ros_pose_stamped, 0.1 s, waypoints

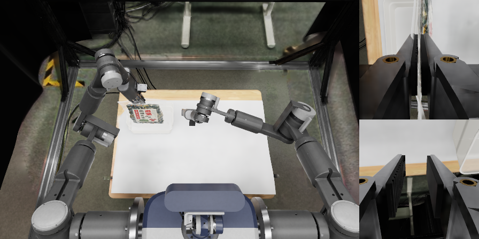R 552 5 144, 50 10 -86, 0 99 12, 21. L 491 201 373, 11 -18 -98, -99 0 -11, 2. Camera -47 39 1350, 42 1 -91, 0 -100 -1
right_pose: {position: {x: 0.5517, y: 0.0054, z: 0.1445}, orientation: {x: 0.016, y: 0.964, z: 0.057, w: 0.260}}
right_gripper: {position: 0.0206}
left_pose: {position: {x: 0.4906, y: 0.2010, z: 0.3732}, orientation: {x: 0.698, y: -0.709, z: 0.103, w: 0.022}}
left_gripper: {position: 0.0024}

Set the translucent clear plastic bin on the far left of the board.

right_pose: {position: {x: 0.5468, y: -0.0127, z: 0.1513}, orientation: {x: 0.019, y: 0.964, z: 0.054, w: 0.261}}
right_gripper: {position: 0.0220}
left_pose: {position: {x: 0.4815, y: 0.1978, z: 0.3581}, orientation: {x: 0.697, y: -0.708, z: 0.113, w: 0.013}}
left_gripper: {position: 0.0000}
